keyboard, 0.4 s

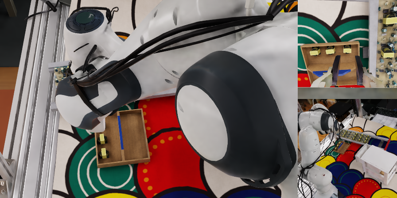R -105 815 481, 0 100 0, -8 0 100, 26. Camera 892, 2 84 54, 100 -2 0

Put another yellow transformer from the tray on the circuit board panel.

> f33 e1
